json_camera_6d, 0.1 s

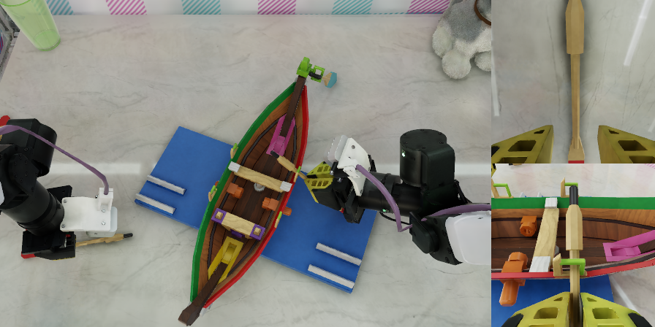R 109 28 689, -83 -14 55, 41 -82 41, 6. L -293 122 701, 2 48 88, 14 87 -47, 30. Camera 714, -2 -46 -89
{"right": {"position": [0.109, 0.028, 0.689], "rotation": [-0.390, -0.558, -0.733, 0.408, -0.818, 0.405], "gripper": 0.006}, "left": {"position": [-0.293, 0.122, 0.701], "rotation": [0.989, -0.137, 0.052, 0.145, 0.869, -0.474], "gripper": 0.030}}

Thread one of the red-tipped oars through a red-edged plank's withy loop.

{"right": {"position": [0.111, 0.033, 0.688], "rotation": [-0.382, -0.561, -0.734, 0.398, -0.817, 0.417], "gripper": 0.000}, "left": {"position": [-0.293, 0.122, 0.701], "rotation": [0.989, -0.136, 0.052, 0.145, 0.868, -0.474], "gripper": 0.030}}
